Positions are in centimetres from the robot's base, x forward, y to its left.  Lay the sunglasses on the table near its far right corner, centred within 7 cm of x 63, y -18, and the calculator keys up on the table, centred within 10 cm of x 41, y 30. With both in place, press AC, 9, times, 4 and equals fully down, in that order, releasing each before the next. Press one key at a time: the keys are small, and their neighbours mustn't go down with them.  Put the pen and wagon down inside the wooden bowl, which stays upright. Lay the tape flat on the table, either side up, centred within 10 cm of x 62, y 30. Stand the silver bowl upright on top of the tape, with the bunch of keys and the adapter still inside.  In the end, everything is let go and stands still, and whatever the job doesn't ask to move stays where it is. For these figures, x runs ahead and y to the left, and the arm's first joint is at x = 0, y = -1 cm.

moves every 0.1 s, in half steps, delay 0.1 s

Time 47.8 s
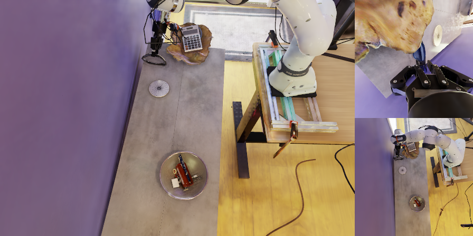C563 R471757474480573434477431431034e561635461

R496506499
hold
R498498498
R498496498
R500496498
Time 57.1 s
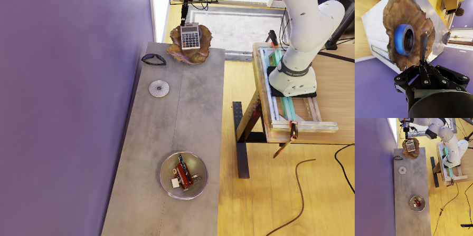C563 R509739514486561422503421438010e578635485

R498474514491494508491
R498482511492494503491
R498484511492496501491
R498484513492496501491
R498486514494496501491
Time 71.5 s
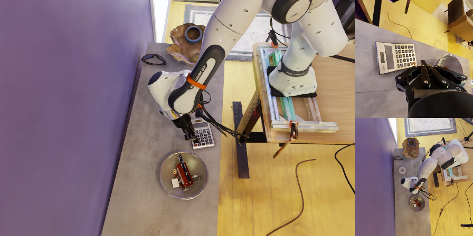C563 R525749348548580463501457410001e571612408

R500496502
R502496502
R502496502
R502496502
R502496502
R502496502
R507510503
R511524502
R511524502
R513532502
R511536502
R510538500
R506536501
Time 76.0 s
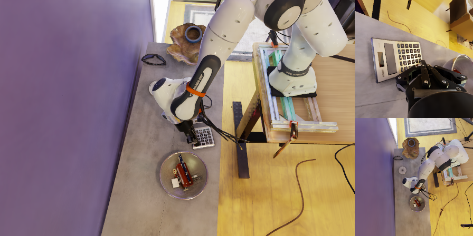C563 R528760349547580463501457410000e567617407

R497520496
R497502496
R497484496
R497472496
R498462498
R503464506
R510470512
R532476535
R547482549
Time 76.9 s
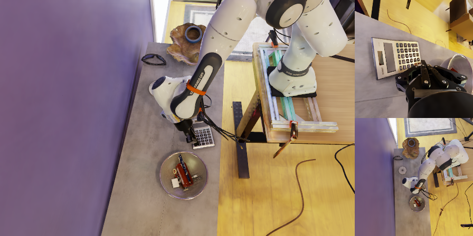C563 R527758349546580462502457410000e568615408

R549482550
R547482549
R540482542
R535482537
R529482529
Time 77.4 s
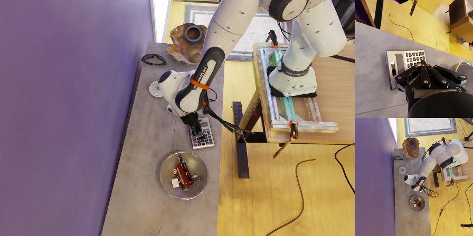C563 R534758357548579463501457410000e570612411

R524482524
R522482521
R515484516
R510490510
R505496505
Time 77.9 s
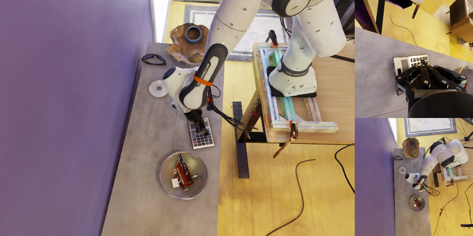C563 R538757361548579463501457410000e572609412

R503496504
R502498502
R500500500
R500498500
hold
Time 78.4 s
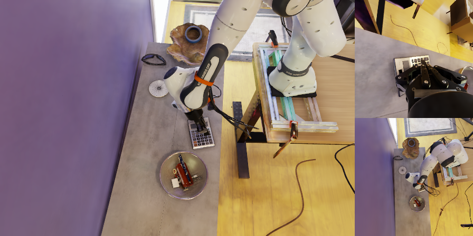C563 R538758362548580463501457410000e572609412

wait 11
R500504500
R502510500
R502518500
R502524500
R502528500
R500530498
R500528498
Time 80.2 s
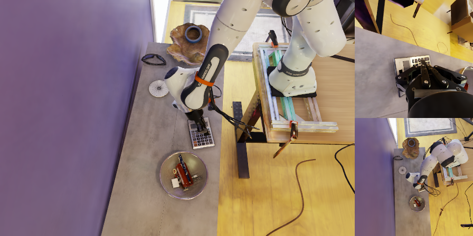C563 R538759362547580463502457410000e572609412

R500524498
R497520496
R497520496
R497502496
R497484496
R497474496
R498464498
R504466499
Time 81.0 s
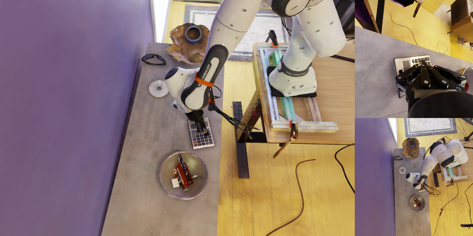C563 R538759362547580463502457410000e572609412

R511472502
R523480506
R532486507503502493500
R534490508503502493500
R532490507
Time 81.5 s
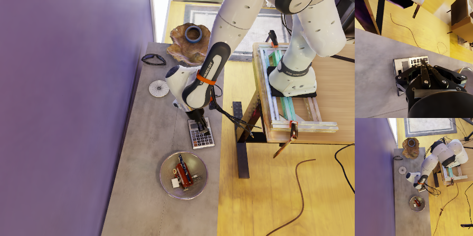C563 R539757362547580463502457410000e573608413

R521494504
R513500504
R507502503
R504504501
hold
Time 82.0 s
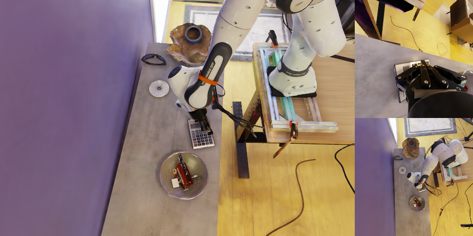C563 R543757362548580463501457410000e574607413

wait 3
R500508500
R500514500
R500520500
R500526498
R500528498
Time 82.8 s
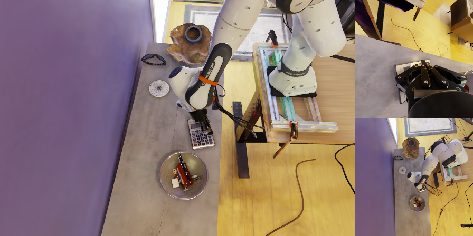C563 R543759363547580463501458409000e574607413

R497528496
R495522497
R495520497
R495520497
R495520497
R495502497
R495484497
R495474497
R495464497
R491464495
R489468494
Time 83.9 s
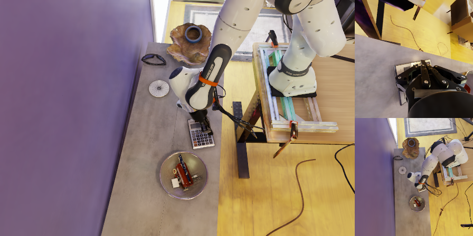C563 R543759362547580463501458409000e573608413

R471472487
R458478479
R458482479
R456488479
R463496484503498495500
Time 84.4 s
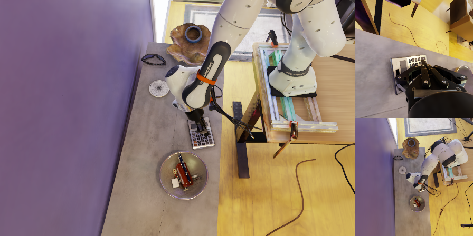C563 R537756360545580461501456410000e573608413

R465502486503498493500
R472502489503498493500
R474502490505498493500
R479502494505498493500
R485506496505498493500
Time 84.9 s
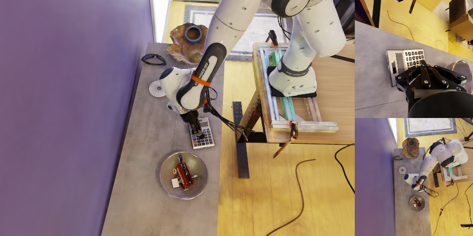C563 R532756357545580461501456410000e571610412

R492510499505496493500
R496512501505496493500
R496512503505496495500
R496506503505498495500
R496502503505498495500
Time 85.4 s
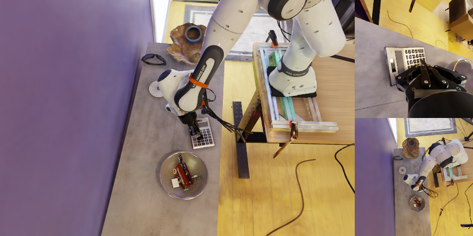C563 R531758356546580461501456410000e570612412

R496500503505498495500
R496498503505498495500
R496498503505498495500
R496498503504498497500
hold
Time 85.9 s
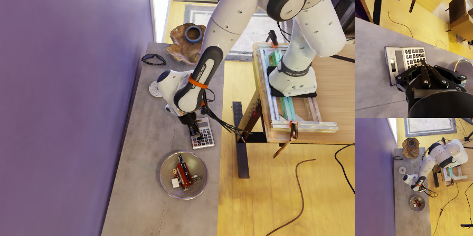C563 R531758356546580462500456410000e569613412

hold
hold
hold
hold
hold
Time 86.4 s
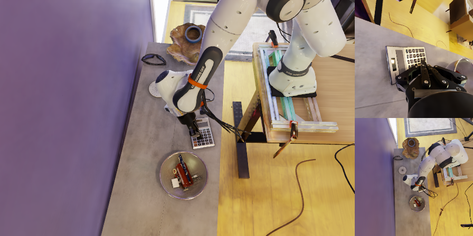C563 R530758357547580463501457410000e569613411

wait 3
R500504500
R500510500
R500518500
R500524500
R498526500
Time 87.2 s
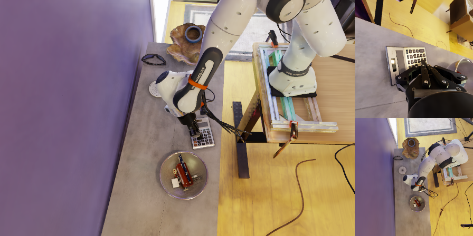C563 R531759357548580463501458409000e569614411

R496526499
R494520499
R494520499
R494520499
R494520499
R494502499
R494484499
R496474499
R496464499
R506464497
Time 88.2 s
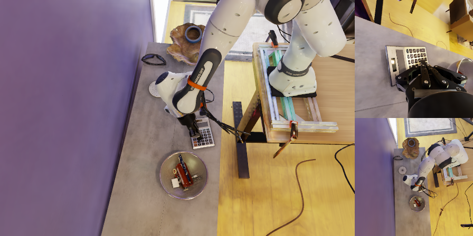C563 R530759356548580463500458409000e568614411

R515468495
R534474488
R550480483
R554480483
R552480483
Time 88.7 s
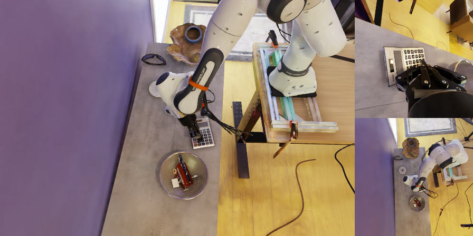C563 R532758355548580464502457409000e569613410

R544480484
R538480487
R535480490
R531480491
R523486494
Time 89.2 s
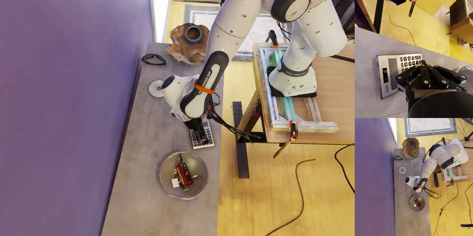C563 R538758352549579464502458409000e571612409

R518490497
R514490498
R512492498
R512494498
R511492496
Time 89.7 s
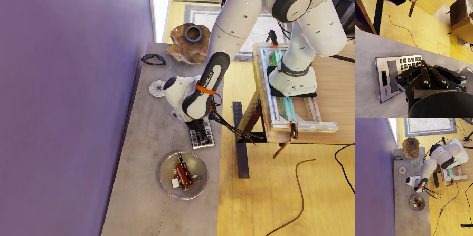C563 R539759352549580464502458409000e571612409

R511492496
R511490496
R510490496
R510490496
R510490496
R508488499
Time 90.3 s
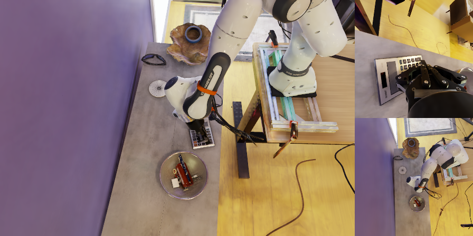C563 R540760351548580463501458409000e571612409

R505488503
R501490504
R499494504
R498498502
hold
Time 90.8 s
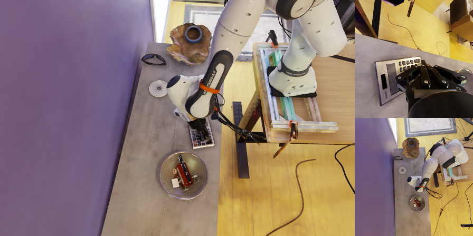C563 R541758351547580463500458409000e572610409

hold
hold
R500502498
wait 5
R498510498
R498516498
R498522498
R498528498
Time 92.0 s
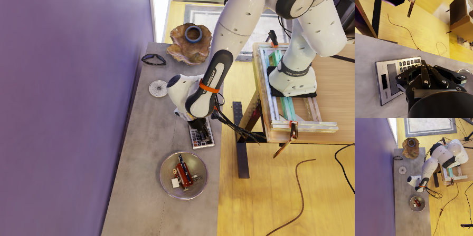C563 R541758352547580463501457410000e572610410

R493528497
R491528495
R491522493
R489520494
R489520494
R489520494
R489502494
R489484494
R491474495
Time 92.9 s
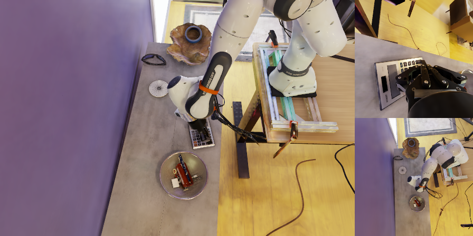C563 R541760352547580463501457410000e571611409

R493464497
R496450499
R500436500
R502442502
R507454505
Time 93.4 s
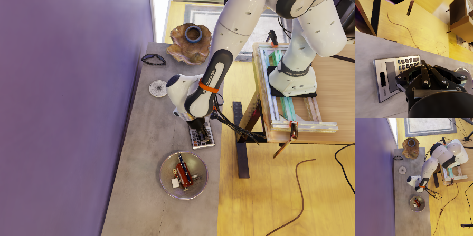C563 R539756351546580462502456410000e573609410

R512468508505502495500
R516478509505502495500
R516482511505502495500
R512482510505500495500
R508486509
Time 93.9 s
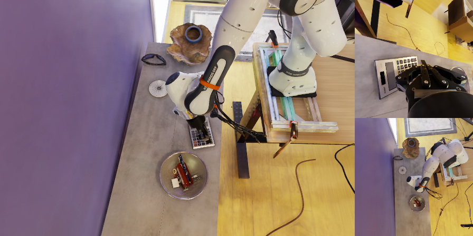C563 R540753350547580462501456410000e574607410

R503490506
R501496504
hold
R498504502
R498504500
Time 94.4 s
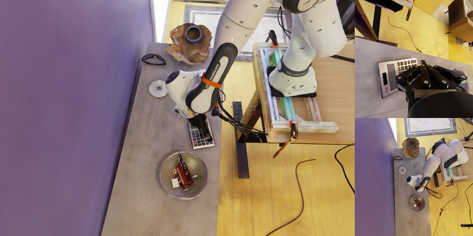C563 R541751351548580463500458409000e576606411

R498504500
R498504500
R498504500
R498504500
R498504498
R498504498
R495486495507512505500
R490468490516526509500
R484458480522536512500
R483450471525542518500
R481450461528544520514
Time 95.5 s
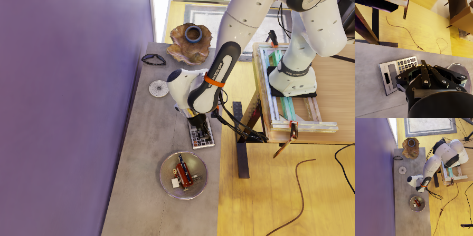C563 R538749350542583464491464407000e578604410

R478456457528546520506
R476462455529546517508
R472468456529546517500
R468470457529546517507
R464472454527546518500
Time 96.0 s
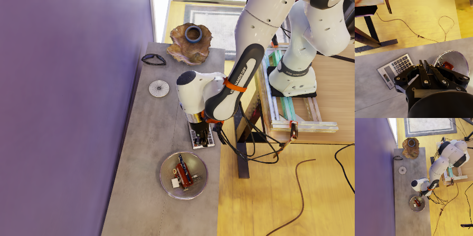C563 R533742342525592471467480408011e587598405

R461472452527546518506
R459470448525546518500
R458472446525546518506
R458474444525546518500
R458478446525546518507
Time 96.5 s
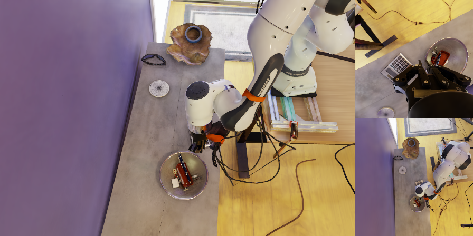C563 R528737334510598484444493418018e593597398

R460484446525546518500
R463494448527544516507
R463500450527544514500
R458506446524540512505
R456508447522536512500
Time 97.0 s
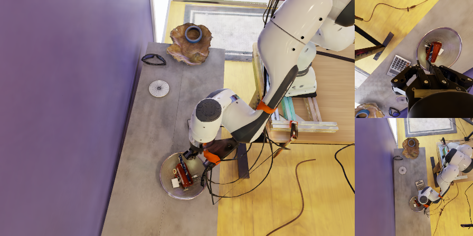C563 R522733327498600500423498437028e597599391

R459510448520530511500
R466512457514520508500
R471516460511516506500
R476518466511514506500
R478516469511514506500
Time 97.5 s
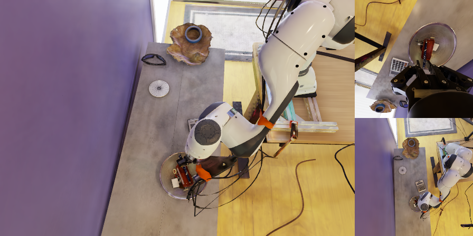C563 R517733322494599510413500451029e597605383

R480516467511512506500
R482516467509510505500
R482518467509510505500
R485516470509510505500
R487514474507506503500
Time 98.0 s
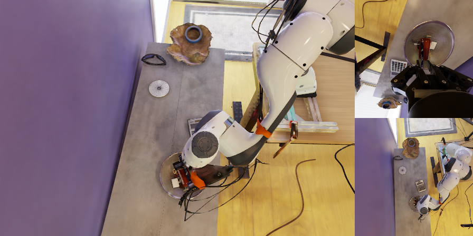C563 R514735320492598516409500459029e596610378

R492512477
R497510480
R499508482
R501506484
R502506486
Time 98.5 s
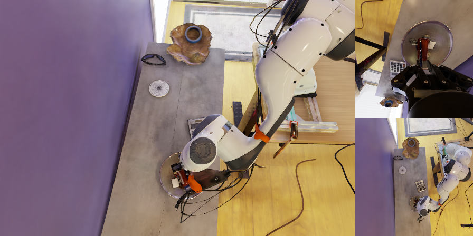C563 R513735318492598519408500461029e595612376

R500506490
R499504494
hold
hold
hold
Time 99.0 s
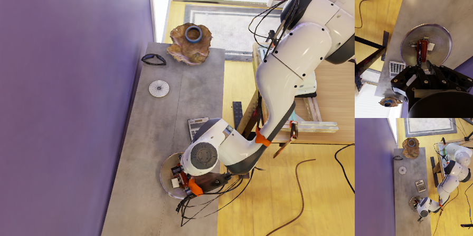C563 R513736316491598519408500460029e596614375

hold
R504500499
R504500499
R504500499
R504500501
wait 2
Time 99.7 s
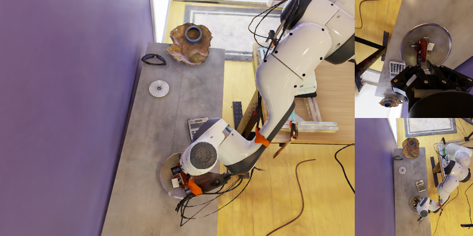C563 R513736316491598519408500460029e595614374

R501528508500498500500
R498556514500496500500
R497582519500494500500
R491600520498492500500
R489592516496492501500
R490576512496494501500
R493554505494494501500
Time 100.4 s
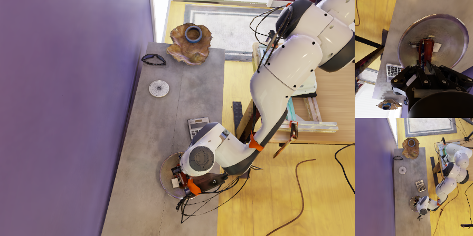C563 R513749320491597521409501459029e594619372

R494536499494494499500
R497524494494494499500
R497516494494496499500
R497512492494496499472
R497510492494496499472
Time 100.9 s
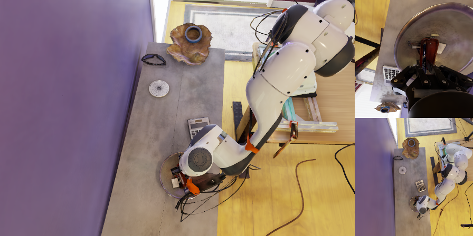C563 R512755322491597521409501459028e592622371

R497510492494496499474
R497510492494496499483
R497510492494494501486
R497508494496496501486
R500508498498498500486
